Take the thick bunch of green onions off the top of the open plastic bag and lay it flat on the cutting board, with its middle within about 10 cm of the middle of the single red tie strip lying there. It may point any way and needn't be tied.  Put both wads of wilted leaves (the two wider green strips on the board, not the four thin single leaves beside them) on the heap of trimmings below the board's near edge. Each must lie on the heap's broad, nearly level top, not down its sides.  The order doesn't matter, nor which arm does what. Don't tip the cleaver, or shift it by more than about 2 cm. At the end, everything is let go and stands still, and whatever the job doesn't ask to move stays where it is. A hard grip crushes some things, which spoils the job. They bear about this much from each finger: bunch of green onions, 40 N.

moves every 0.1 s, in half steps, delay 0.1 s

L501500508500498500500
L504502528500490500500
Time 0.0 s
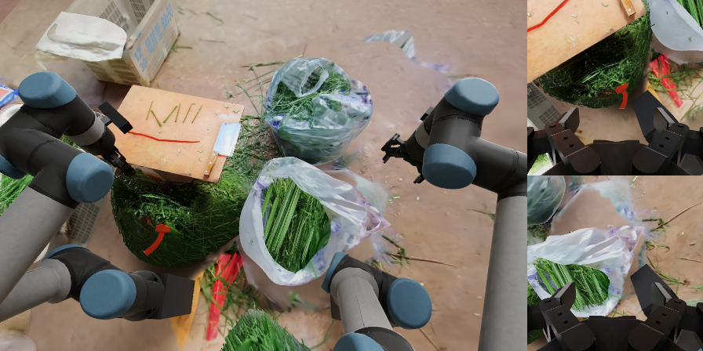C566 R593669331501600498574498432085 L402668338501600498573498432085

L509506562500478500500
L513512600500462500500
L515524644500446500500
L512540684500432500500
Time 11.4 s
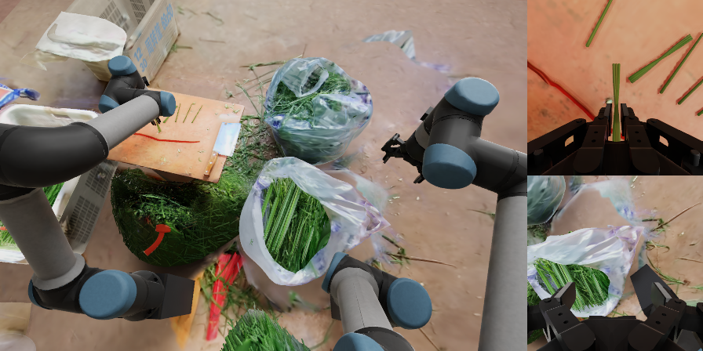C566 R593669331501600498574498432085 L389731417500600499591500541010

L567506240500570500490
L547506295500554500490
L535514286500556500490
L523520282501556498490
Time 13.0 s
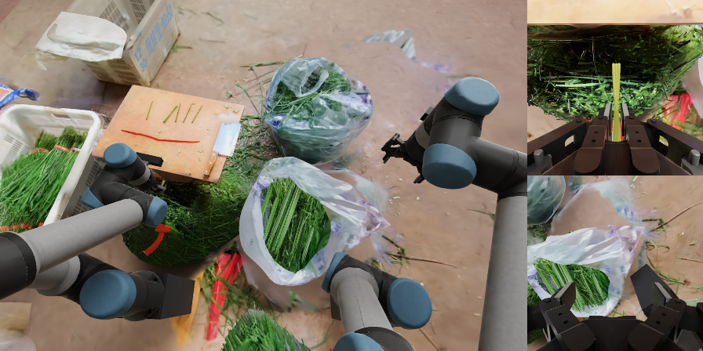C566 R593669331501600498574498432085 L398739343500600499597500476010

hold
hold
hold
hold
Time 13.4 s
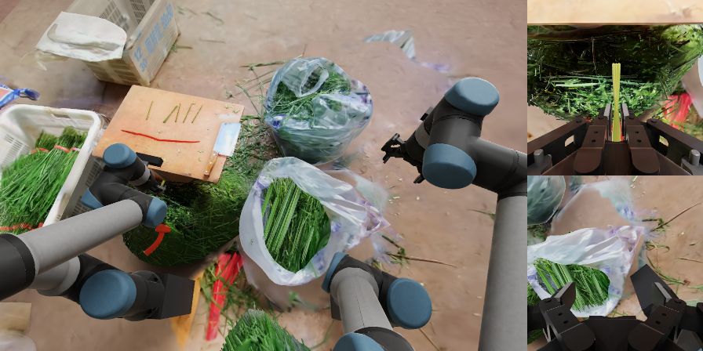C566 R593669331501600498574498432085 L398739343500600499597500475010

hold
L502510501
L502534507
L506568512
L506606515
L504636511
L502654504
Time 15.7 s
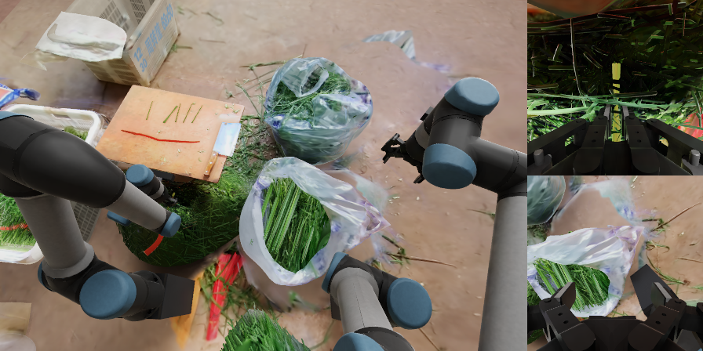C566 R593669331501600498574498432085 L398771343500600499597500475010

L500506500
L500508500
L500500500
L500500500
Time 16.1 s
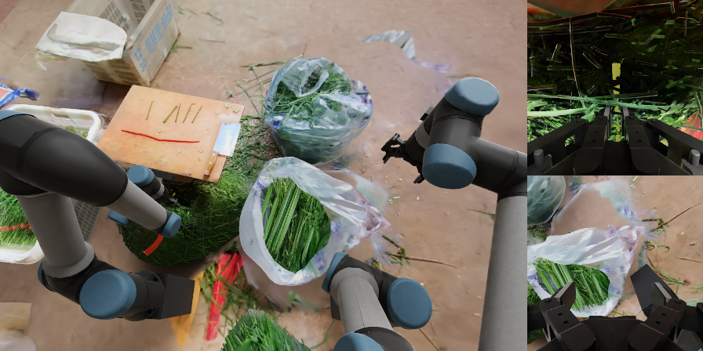C566 R593669331501600498574498432085 L398772343500600499597500475010

L500496500
hold
L500496500500500500516
L500494500500500500516
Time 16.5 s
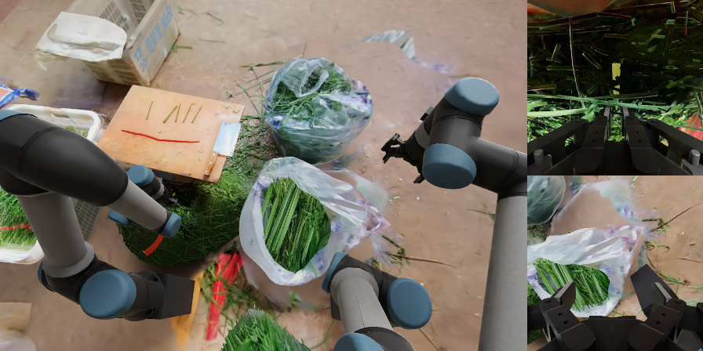C566 R593669331501600498574498432085 L398772343500600499597500475010

L500450500500500500516
L500406500500500500516
L499360502500500500509
L500330503
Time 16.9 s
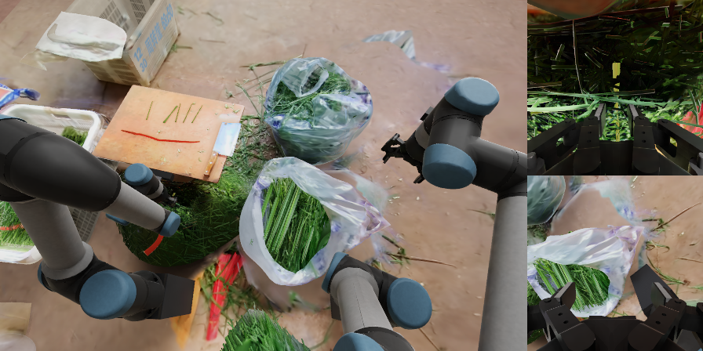C566 R593669331501600498574498432085 L398767343500600499597500475027

L499316514501506498500
L499354514503506500500
L499352524503512500500
L498356549503520500500
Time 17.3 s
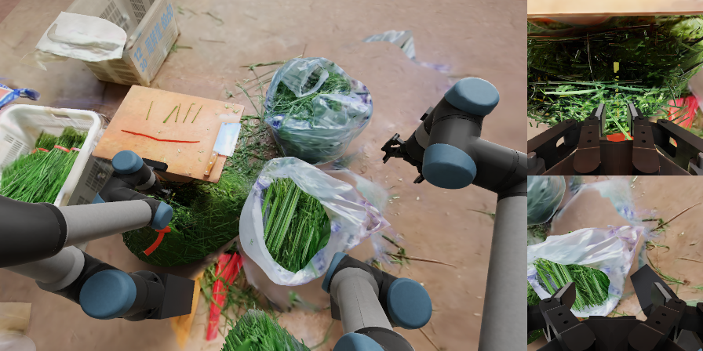C566 R593669331501600498574498432085 L398748344500600499597500474026

L498350573500528500500
L495352596500534500500
L496386582500528500500
L496390589501528498500
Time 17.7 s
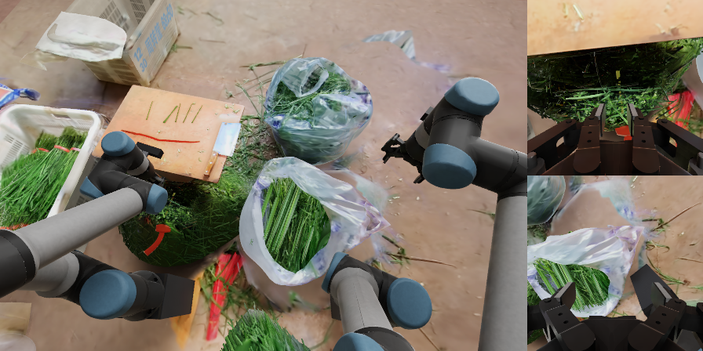C566 R593669331501600498574498432085 L398731351500600499593500464026

L496422565501520498500
L497446548501514498500
L498466529501508498500
L500482517
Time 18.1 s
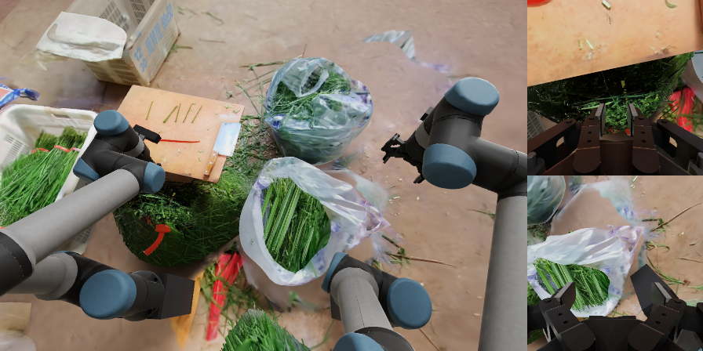C566 R593669331501600498574498432085 L398721359500600499590500456026

L500490510
L500496507
L499498504
hold
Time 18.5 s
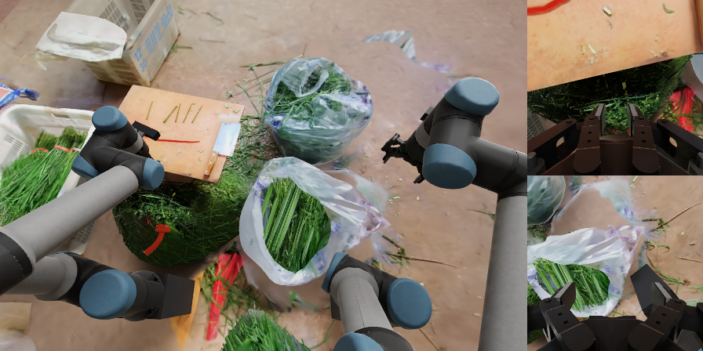C566 R593669331501600498574498432085 L398720361500600500589499454026

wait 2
L503500510
L506498542
L511496588
L515496644
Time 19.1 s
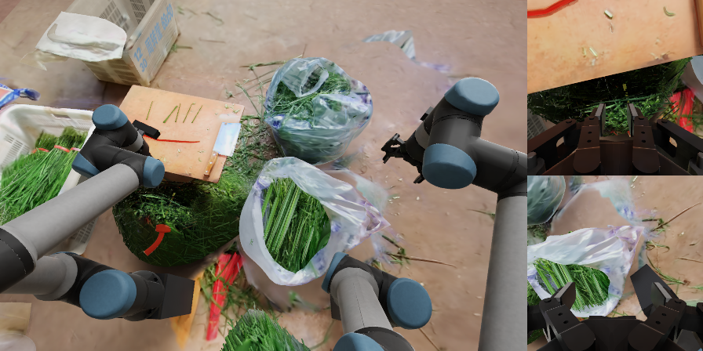C566 R593669331501600498574498432085 L398719364501600500589499454026

L517504698
L513520742
L506542772
L501540716
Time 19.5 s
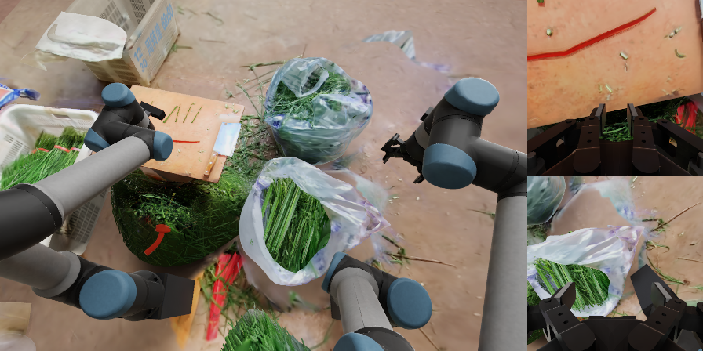C566 R593669331501600498574498432085 L400720384501600500589499454026

L493558720
L485576716
L477594720
L471604708
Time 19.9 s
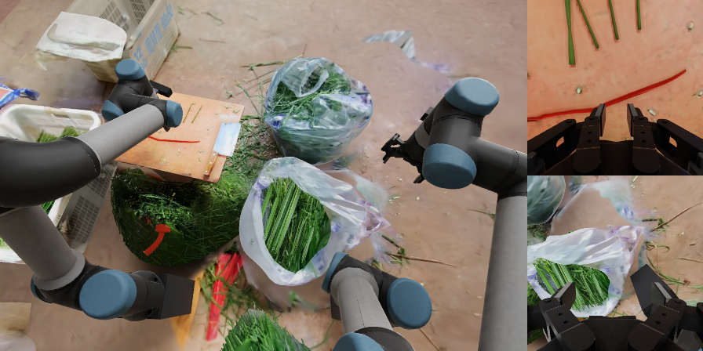C566 R593669331501600498574498432085 L399726412501600500589499454026

L468600679
L473582632
L481558586
L488536549
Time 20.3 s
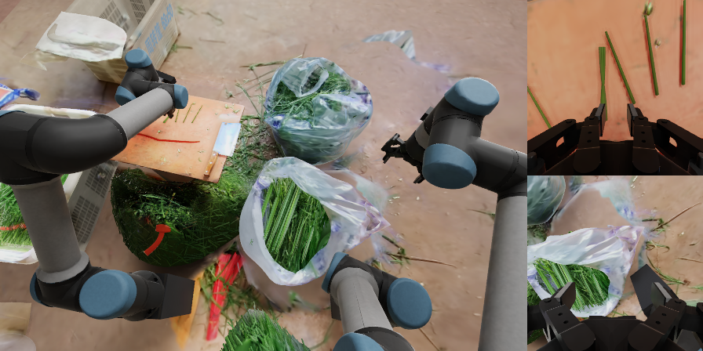C566 R593669331501600498574498432085 L396737434501600500589499454026

L495520524
L497510510
L499506504
hold
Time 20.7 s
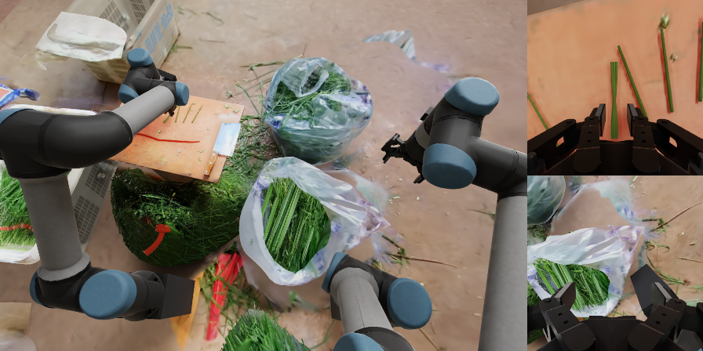C566 R593669331501600498574498432085 L395740439501600500589499454026

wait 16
L498500499
L498502499500500503500
L497504498
L496504499
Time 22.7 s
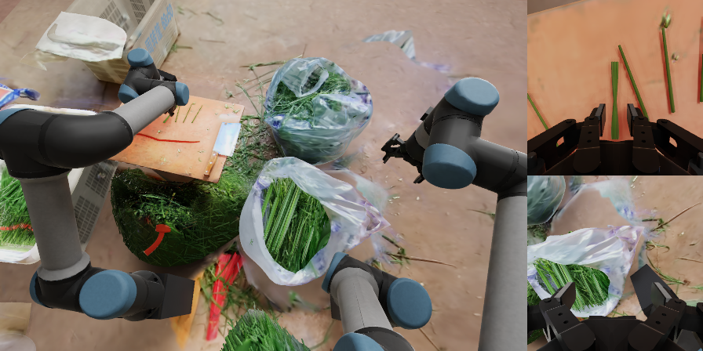C566 R593669331501600498574498432085 L395741439500600500589500455026

L497506498
L498506499
L498508499
L500510500
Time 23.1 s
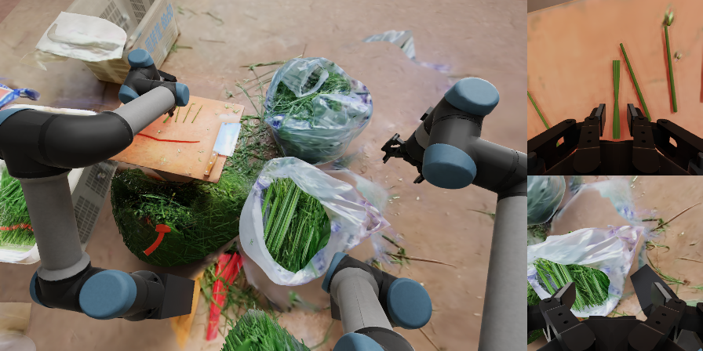C566 R593669331501600498574498432085 L394741439499600500589500455026

L500510500
L500512500
L501514498
L500516497
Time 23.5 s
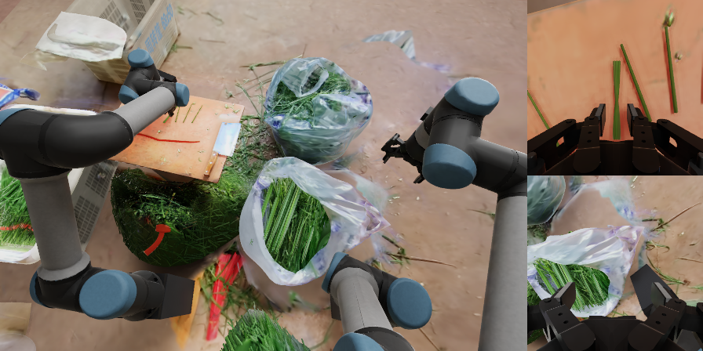C566 R593669331501600498574498432085 L394741439499600500589501455026

L500518497
L500518497
L500518497
L500518497
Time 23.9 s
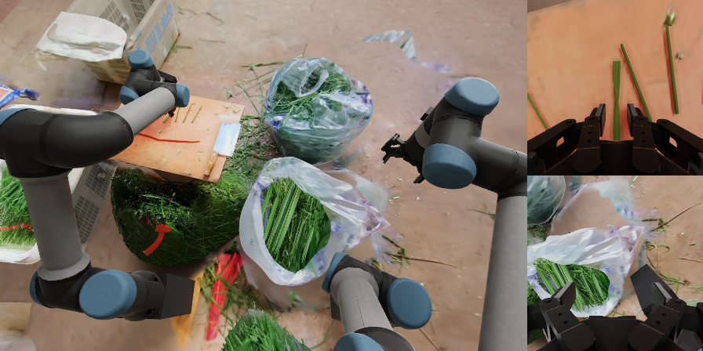C566 R593669331501600498574498432085 L394742439499600500589501455026

L500518497
L500518497
L500520497
L501520498
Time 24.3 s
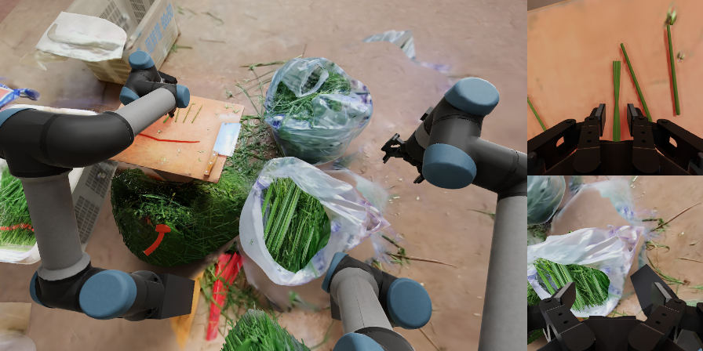C566 R593669331501600498574498432085 L394743439499600500589501455026

L501520498
L501518498
L500518497
L500500500
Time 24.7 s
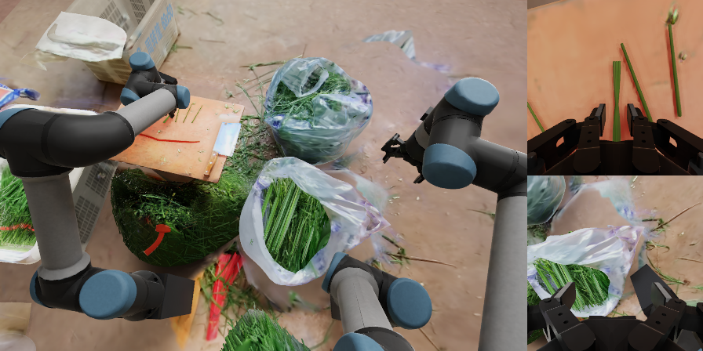C566 R593669331501600498574498432085 L394744439499600500589501455026

hold
L500498500
hold
L500500500500500500474
L500500500500500500474
L500500500500500500474
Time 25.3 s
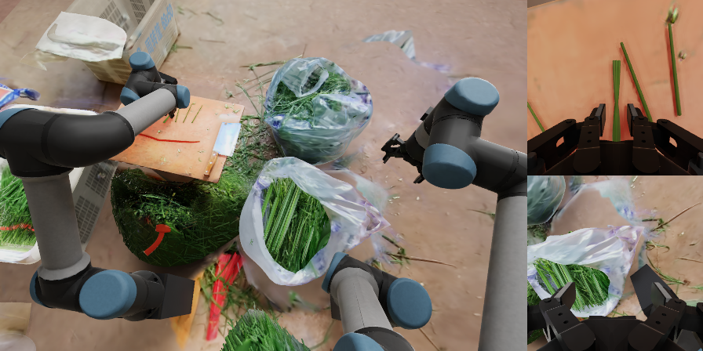C566 R593669331501600498574498432085 L394744439499600500589501455026

hold
L500500500500500500486
L500500500500500500490
L500500500500500500490
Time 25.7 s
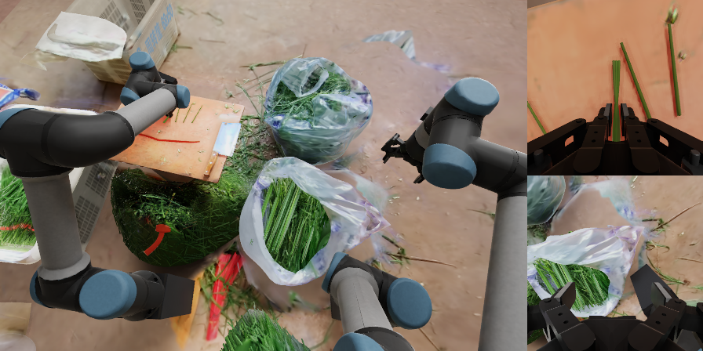C566 R593669331501600498574498432085 L394743439499600500589501455011

L500500500500500500490
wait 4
L500454493
L499408484
L499410484
L500428487
L500454493500500500491
